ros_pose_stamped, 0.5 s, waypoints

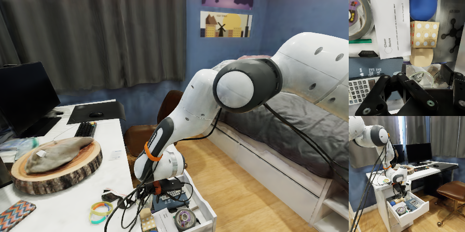R 570 339 -142, 1 24 -97, 6 97 24, 68. Camera 11 466 524, 83 -39 -39, -43 -90 -2
pose: {position: {x: 0.5697, y: 0.3392, z: -0.1420}, orientation: {x: -0.032, y: -0.992, z: -0.120, w: 0.001}}
gripper: {position: 0.0676}

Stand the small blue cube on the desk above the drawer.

pose: {position: {x: 0.5824, y: 0.3630, z: -0.2059}, orientation: {x: -0.033, y: -0.993, z: -0.112, w: 0.001}}
gripper: {position: 0.0667}
